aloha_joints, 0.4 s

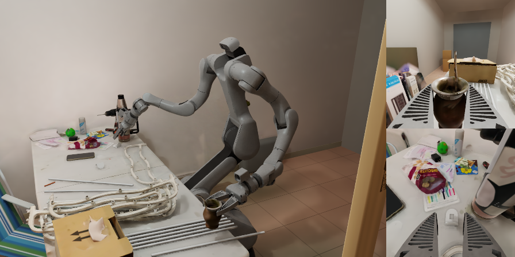R joints -57 -5 30 -93 30 -61 -42, 408 -585 87, 41 -50 -76, -77 -64 0, 62. L joints 123 -3 -32 -101 -26 -27 -19, 143 547 162, 93 33 -14, 34 -94 0, 76. Base. Camera 578 1659 941, -28 -90 -34, -95 30 0
[2.145, -0.045, -0.566, -1.755, -0.451, -0.467, -0.332, 0.63, -0.998, -0.089, 0.520, -1.622, 0.521, -1.061, -0.725, 0.52, 0.000, 0.000, 0.000]

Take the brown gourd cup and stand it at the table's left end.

[1.986, -0.008, -0.623, -1.545, -0.468, -0.483, -0.285, 0.58, -0.993, -0.089, 0.522, -1.619, 0.520, -1.060, -0.729, 0.52, 0.000, 0.000, 0.000]
